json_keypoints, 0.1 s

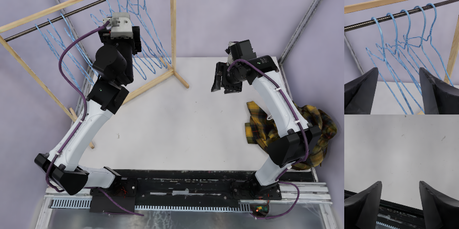R 354 -142 263, 45 30 -84, 6 -95 -30, 56. L 392 205 522, 97 12 23, 15 -98 -11, 60. Camera -160 16 962, 49 4 -87, 3 -100 -3
{"right": {"points": [299.8, -178.0, 363.4, 351.7, -106.2, 273.9, 356.6, -178.7, 251.1]}, "left": {"points": [275.9, 190.1, 495.0, 397.9, 165.6, 517.6, 385.7, 244.5, 526.6]}}

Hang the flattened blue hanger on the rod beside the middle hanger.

{"right": {"points": [299.6, -178.0, 363.3, 351.7, -105.9, 274.0, 356.7, -179.0, 250.9]}, "left": {"points": [269.5, 195.6, 503.0, 391.2, 171.4, 528.4, 378.3, 250.8, 537.0]}}
